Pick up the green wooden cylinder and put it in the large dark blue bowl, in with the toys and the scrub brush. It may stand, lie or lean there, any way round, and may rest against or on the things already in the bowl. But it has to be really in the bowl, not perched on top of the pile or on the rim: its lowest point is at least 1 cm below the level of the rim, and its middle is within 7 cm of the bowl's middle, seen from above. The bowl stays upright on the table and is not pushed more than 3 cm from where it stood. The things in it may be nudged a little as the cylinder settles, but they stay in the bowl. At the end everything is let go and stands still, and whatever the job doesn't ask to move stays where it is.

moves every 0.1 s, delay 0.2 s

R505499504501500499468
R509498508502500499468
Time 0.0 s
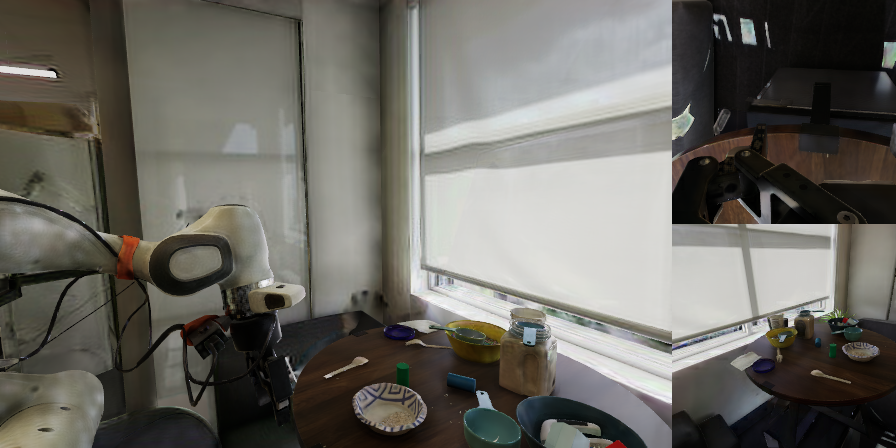C504 R475589379519597489449519584088e355516332

R522496520504500497471
R533494530506500496480
R546491542509501496489
R554489550510502496500
R560488555511502496500
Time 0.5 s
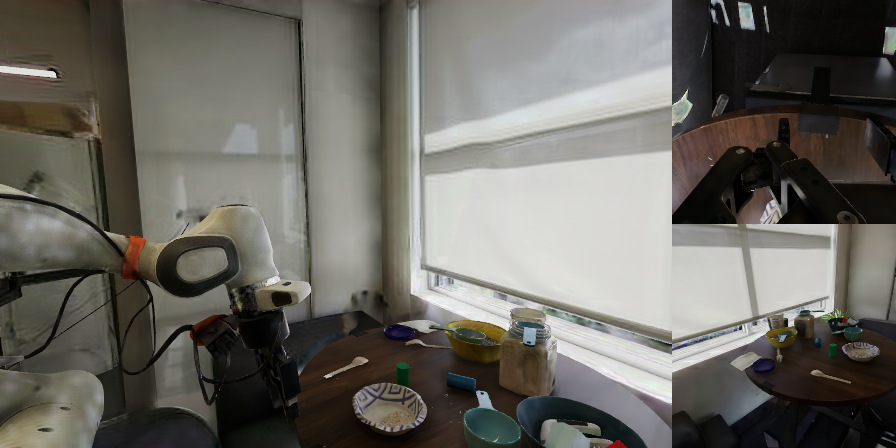C504 R481588383524597493449519584057e359513333

R562489557512502496500
R563490558512502496500
R564491558512502496500
R564494558512502496500
R565498558512502496500
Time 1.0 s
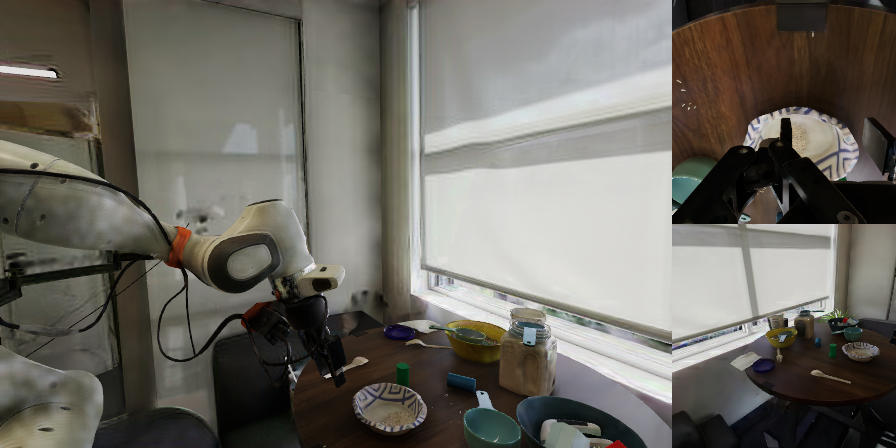C504 R501584401533594507450512586056e376502341

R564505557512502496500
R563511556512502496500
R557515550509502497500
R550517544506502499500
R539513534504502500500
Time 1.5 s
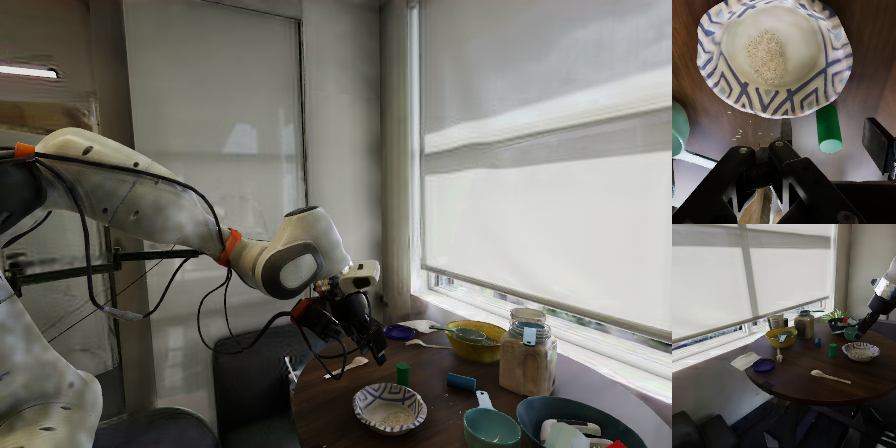C504 R522585420540589519451503587056e397497351

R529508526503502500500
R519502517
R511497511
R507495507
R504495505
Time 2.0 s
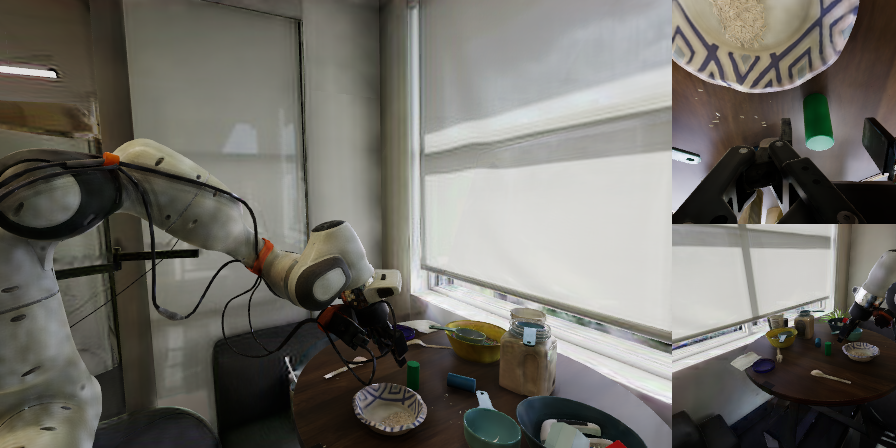C504 R533591429541589522451501587056e412497358

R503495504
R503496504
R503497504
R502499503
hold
